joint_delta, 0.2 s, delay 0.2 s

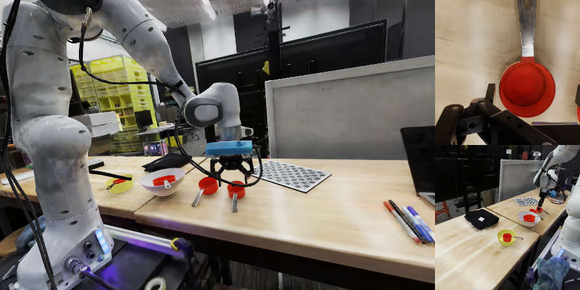R joints -12 8 -35 -143 9 148 -66, 314 -348 38, 0 2 -100, -18 98 2, 88. Camera -275 -558 339, 90 38 -23, 36 -92 -13

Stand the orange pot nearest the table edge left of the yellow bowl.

R494523506509517516483496
